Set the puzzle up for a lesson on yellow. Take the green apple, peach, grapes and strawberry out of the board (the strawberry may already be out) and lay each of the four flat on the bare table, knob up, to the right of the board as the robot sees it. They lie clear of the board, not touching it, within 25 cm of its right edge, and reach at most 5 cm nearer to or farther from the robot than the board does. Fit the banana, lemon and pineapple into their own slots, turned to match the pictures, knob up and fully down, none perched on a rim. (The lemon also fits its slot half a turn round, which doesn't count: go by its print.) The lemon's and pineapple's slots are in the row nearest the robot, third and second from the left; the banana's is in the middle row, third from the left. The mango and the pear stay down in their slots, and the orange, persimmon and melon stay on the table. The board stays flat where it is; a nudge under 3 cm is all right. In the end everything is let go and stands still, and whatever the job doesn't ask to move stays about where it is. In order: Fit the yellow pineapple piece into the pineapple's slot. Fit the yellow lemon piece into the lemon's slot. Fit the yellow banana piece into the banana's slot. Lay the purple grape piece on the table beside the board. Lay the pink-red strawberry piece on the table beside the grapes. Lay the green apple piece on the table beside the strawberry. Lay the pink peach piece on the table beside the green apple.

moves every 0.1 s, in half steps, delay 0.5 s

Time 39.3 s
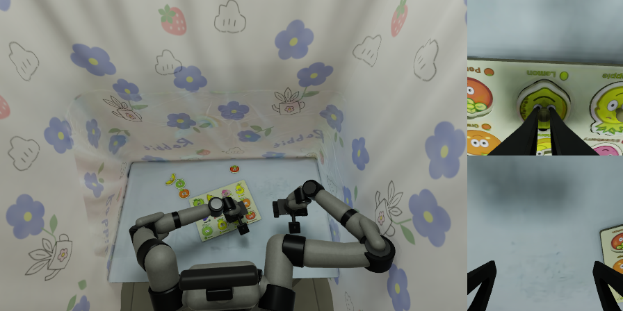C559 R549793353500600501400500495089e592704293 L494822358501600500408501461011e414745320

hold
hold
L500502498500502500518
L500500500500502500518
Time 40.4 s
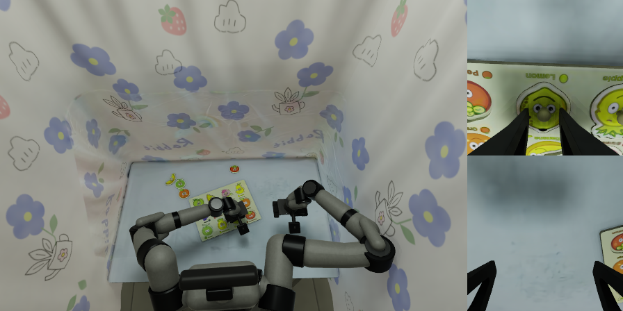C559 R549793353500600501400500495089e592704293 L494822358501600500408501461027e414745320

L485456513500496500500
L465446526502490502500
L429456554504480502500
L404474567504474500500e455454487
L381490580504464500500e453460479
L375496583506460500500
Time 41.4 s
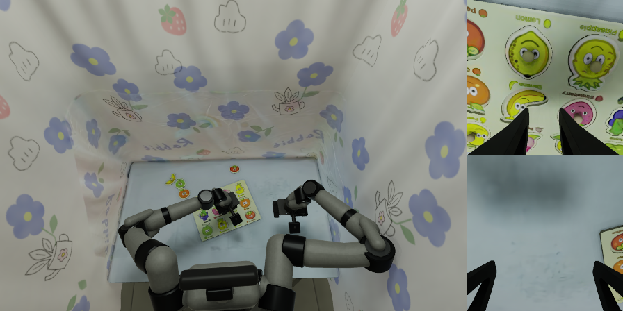C559 R549793353500600501400500495089e592704293 L479812369503600502415504447027e405737318

L384502576506454500500
L388502576506456500500
L398502571504464500500
L406502567504470500500
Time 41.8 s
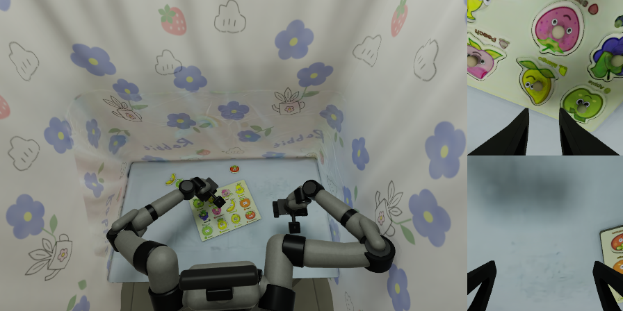C559 R549793353500600501400500495089e592704293 L456811386503600508435508424027e400733315

L429508554504478498500
L437512547504484498500
L454524528502490498500
L465530516500494500500
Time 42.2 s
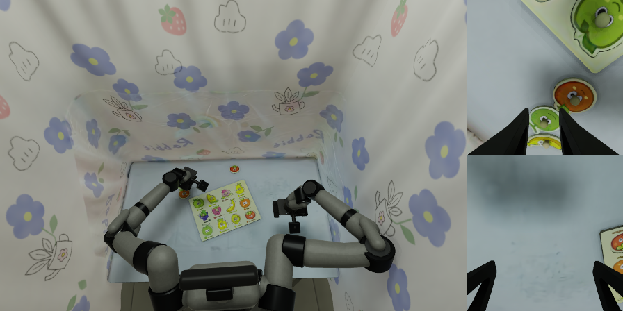C559 R549793353500600501400500495089e592704293 L432811402498599512462510408027e399733315

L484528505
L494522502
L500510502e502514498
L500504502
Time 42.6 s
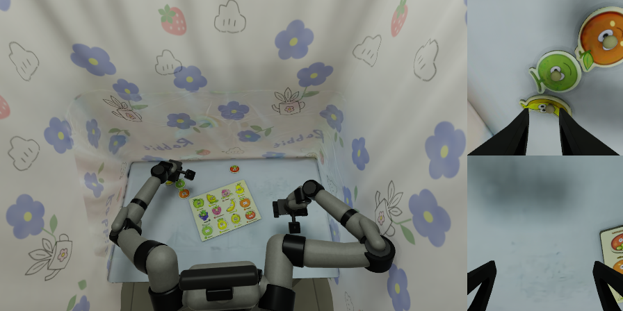C559 R549793353500600501400500495089e592704293 L419813410497599514474513404027e402735318

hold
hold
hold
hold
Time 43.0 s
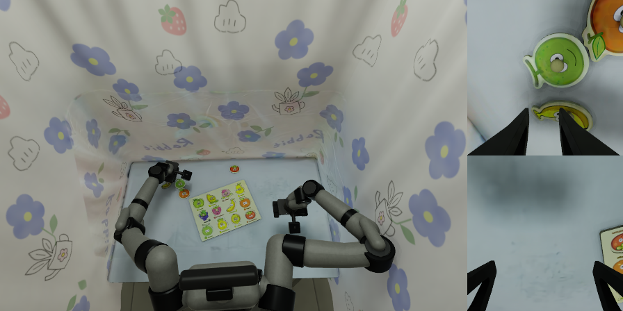C559 R549793353500600501400500495089e592704293 L415817411497599513475512404027e404737319

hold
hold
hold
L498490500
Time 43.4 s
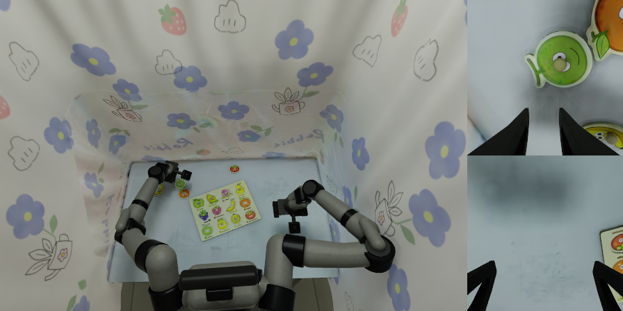C559 R549793353500600501400500495089e592704293 L415818412497599514475513404027e404738319

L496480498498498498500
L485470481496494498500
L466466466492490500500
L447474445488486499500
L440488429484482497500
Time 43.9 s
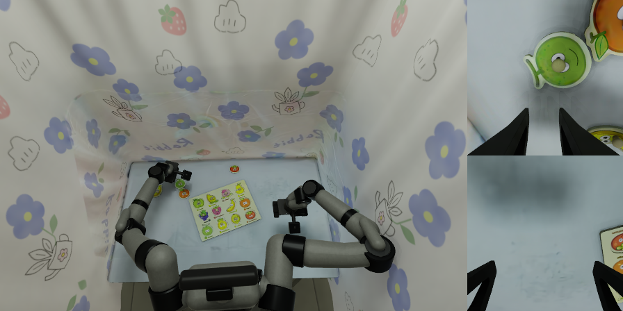C559 R549793353500600501400500495089e592704293 L415818411497599514475513404027e403737318

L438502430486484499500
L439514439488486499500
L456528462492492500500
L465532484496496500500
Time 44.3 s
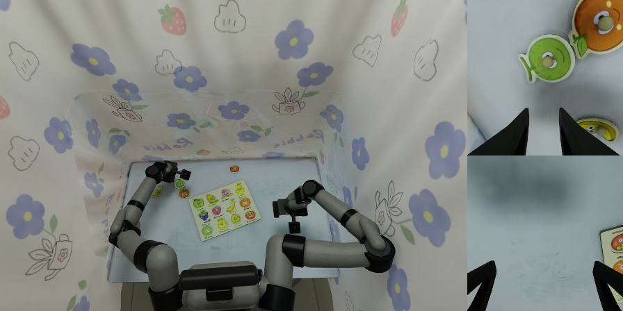C559 R549793353500600501400500495089e592704293 L414812407500599510478510403027e400735315

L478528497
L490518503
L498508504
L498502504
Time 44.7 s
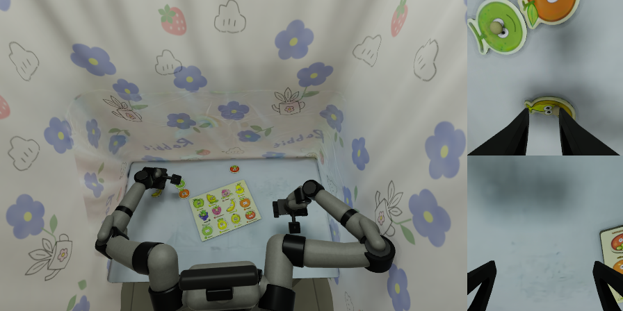C559 R549793353500600501400500495089e592704293 L403813395501600501487501401027e393732309

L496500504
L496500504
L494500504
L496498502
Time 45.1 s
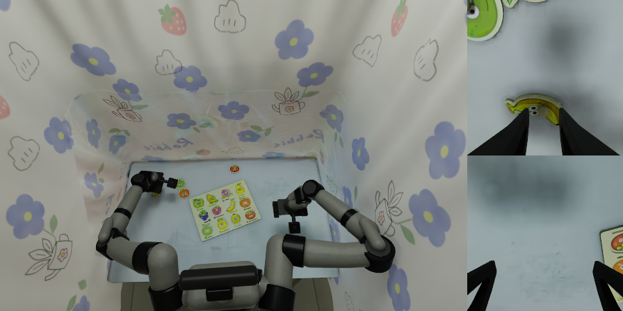C559 R549793353500600501400500495089e592704293 L401817394501600500488500401027e393733309

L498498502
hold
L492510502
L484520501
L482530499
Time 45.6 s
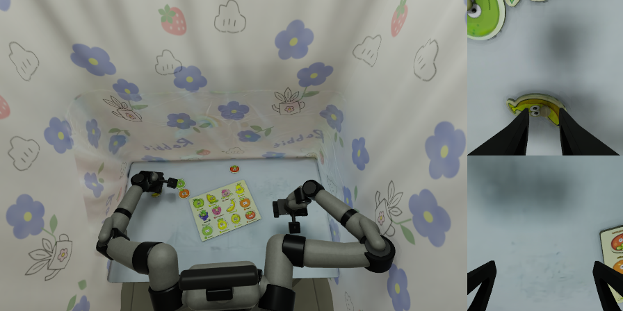C559 R549793353500600501400500495089e592704293 L400817394501600500488500401027e393733309

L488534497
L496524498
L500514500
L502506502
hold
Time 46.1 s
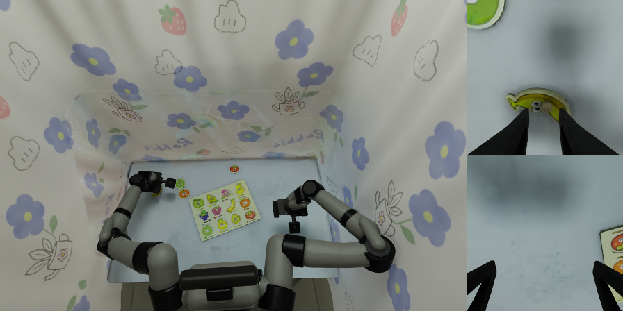C559 R549793353500600501400500495089e592704293 L397819395501600501488501401027e394734309

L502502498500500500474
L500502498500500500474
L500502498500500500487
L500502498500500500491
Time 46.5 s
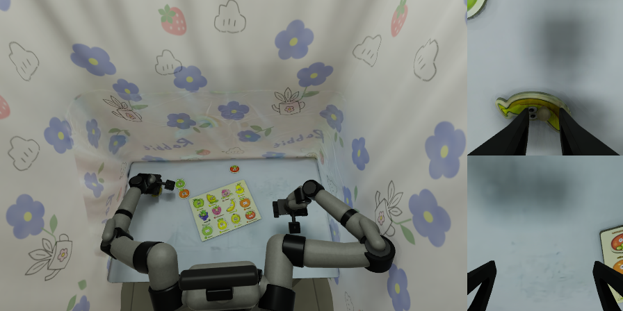C559 R549793353500600501400500495089e592704293 L396823395501600501488501401027e395736310

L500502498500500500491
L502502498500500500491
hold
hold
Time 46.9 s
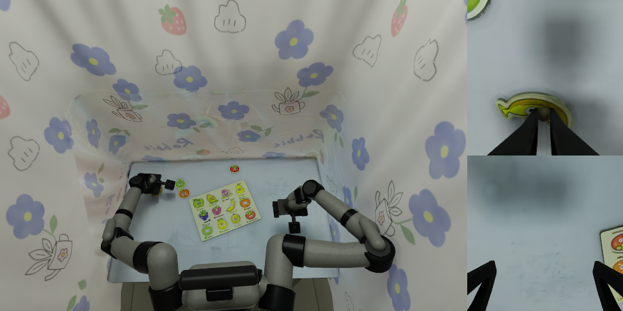C559 R549793353500600501400500495089e592704293 L396823395501600501488501401010e395737310

hold
hold
L498490500
L498480498
L506462496
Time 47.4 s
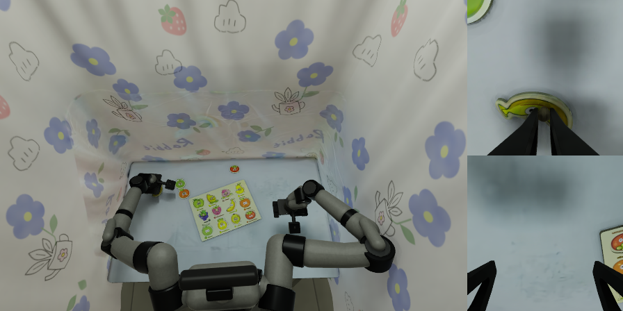C559 R549793353500600501400500495089e592704293 L397823395501600501488501401010e395736310

L512448495
L543446490498498502491
L563454483
L600474471500498500491
L616484468500496498491
L624490465500496500491
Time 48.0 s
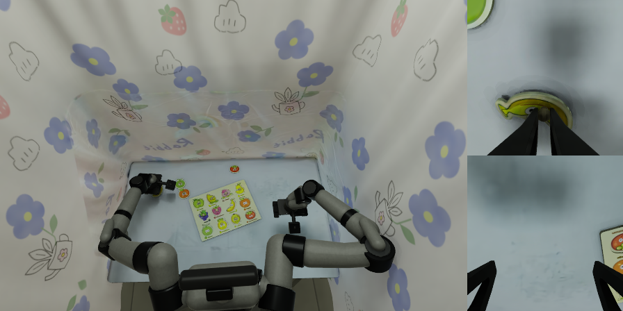C559 R549793353500600501400500495089e592704293 L399819394502600501488501401010e393734308

L622488471500496500491
L634488471502496500491
L636488471502496500491
L638490468500498498491
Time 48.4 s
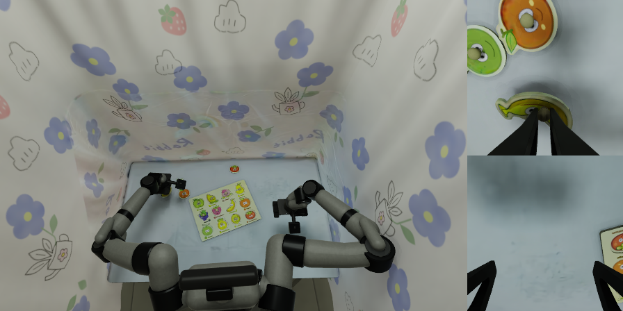C559 R549793353500600501400500495089e592704293 L417814388501600500491500400010e392732307

L636490469500498498491e552536537
L630488473500496498491
L628490471500496498491
L616496470
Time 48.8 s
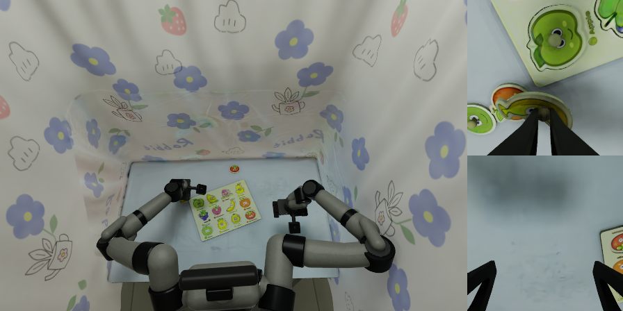C559 R549793353500600501400500495089e592704293 L441814380500600500497500400010e396735310

L605494480502500498491
L587494491
L577500490500500500491
L554510503
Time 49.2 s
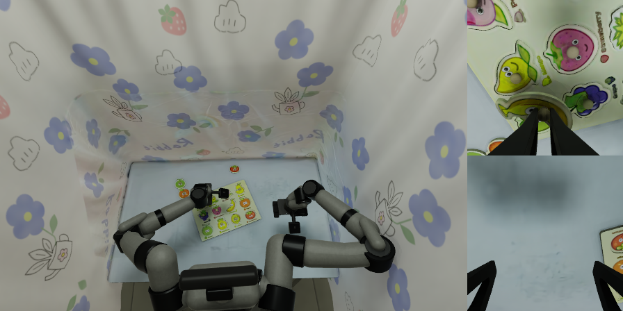C559 R549793353500600501400500495089e592704293 L466814373500600500501500400010e406741317

L537516516
L519516519
L511514513
L509502511
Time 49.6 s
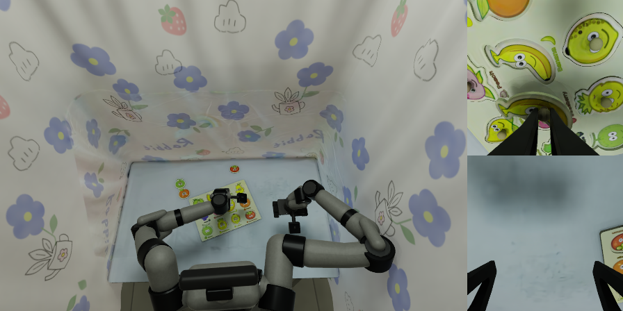C559 R549793353500600501400500495089e592704293 L483815369501600500501500400010e417745322

L506496508
L504494508
L504494508
L504494508
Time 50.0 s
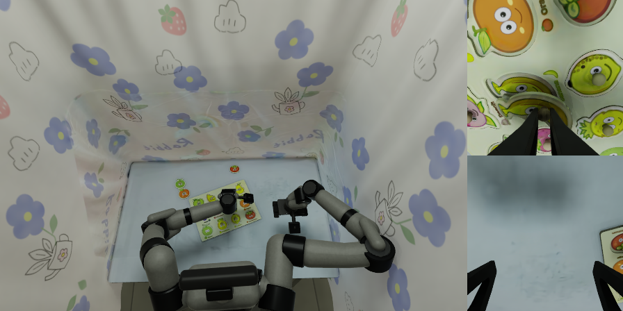C559 R549793353500600501400500495089e592704293 L487818371500600499502499400010e423747324

L502496508
L502496506
L500498504
hold
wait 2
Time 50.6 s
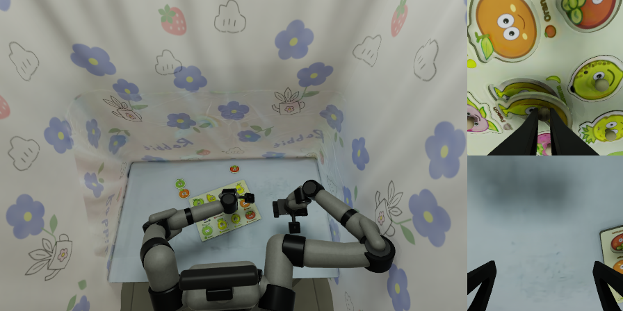C559 R549793353500600501400500495089e592704293 L488818371501600499501499400010e424747324

L500502502
L502504504
L504508504
L506508506
L506510504
L504508502
L504506500
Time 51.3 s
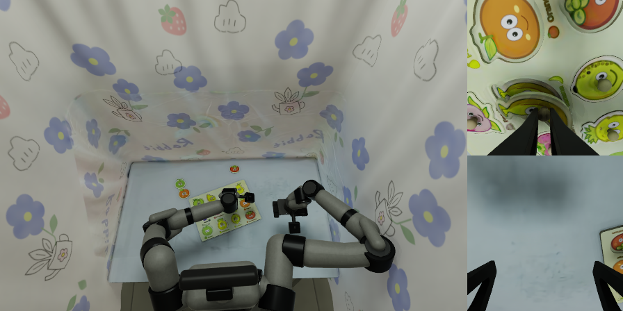C559 R549793353500600501400500495089e592704293 L488818372501600499501499400010e424748324

L502504500
hold
hold
hold
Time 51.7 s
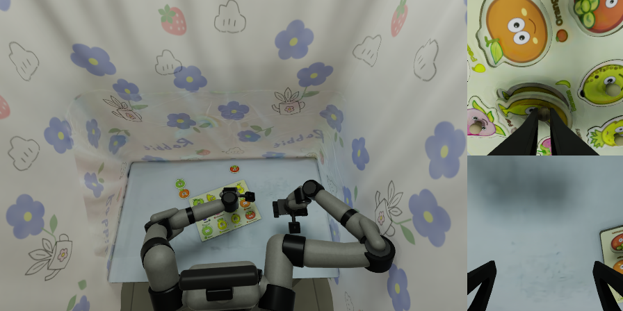C559 R549793353500600501400500495089e592704293 L489820373500600500501500400010e426748324

hold
L502502500
L502504500
L504504500
L504506502
L502506502
L500504500
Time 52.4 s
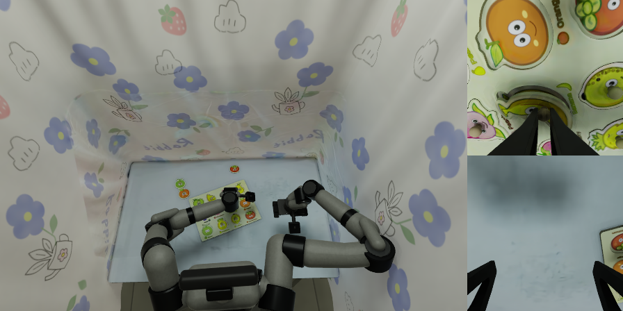C559 R549793353500600501400500495089e592704293 L489820374501600499501499400010e426748324

L500504500
L500504500
L500506500
L500506500
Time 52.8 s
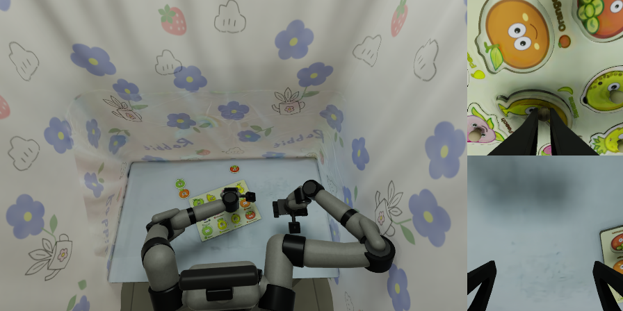C559 R549793353500600501400500495089e592704293 L490821374501600499501499400010e427749324

L500504500
hold
hold
hold
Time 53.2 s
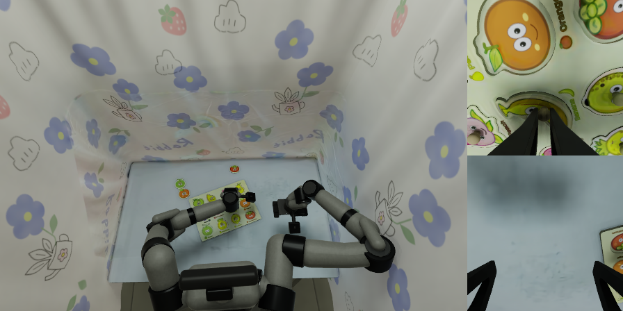C559 R549793353500600501400500495089e592704293 L490822374501600500501500400010e427749324

L500502498500500500518
L500502498500500500518
L500502498500500500515
hold
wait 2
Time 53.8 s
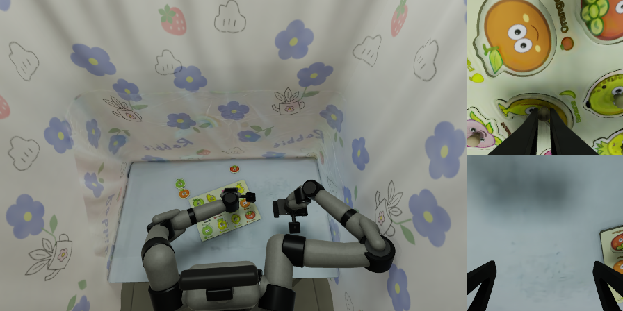C559 R549793353500600501400500495089e592704293 L490822374501600500501500400012e427750324

hold
L498488500
L498476498
R488502501500500500460 L490452495
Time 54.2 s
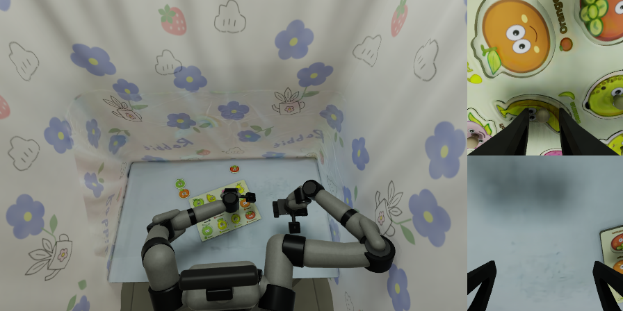C559 R549793353500600501400500495089e592704293 L490823374501600500501500400027e427749324

R476502503498500502460 L476438493498504502500
R454508505498500502460 L435442482498512502500
R438514505498500502473 L401454471500516502500
R407520509500500506489e483632519 L366476461498520504500
R391516516 L356486458498524504500
R378508533 L354486460500528502500
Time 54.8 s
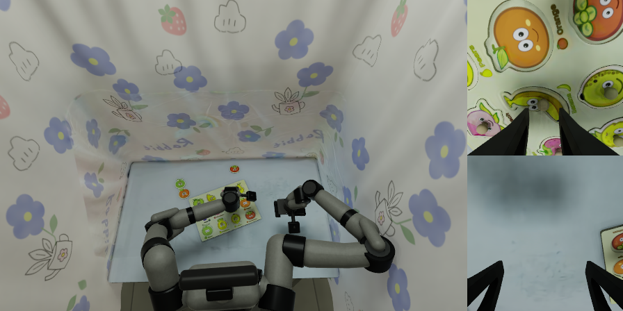C559 R548793353500600501400501495054e592711293 L490814374502600501499501400027e422746323

R372508537 L354488458500530502500
R364512529e430564570 L352492454498530504500
R364512529e426536576 L354490454498530504500
R372506535504500498500 L356486456500530504500
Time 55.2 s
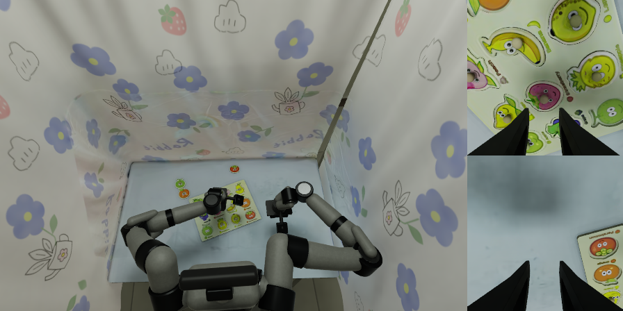C559 R532798353500600497400499495027e589732296 L470807366502600501482501402027e404735315

R368506535 L356486454498528504500
R366510527 L366486457498524504500
R370512525 L374486465500520504500
R381514523e409504555 L395486470502516502500
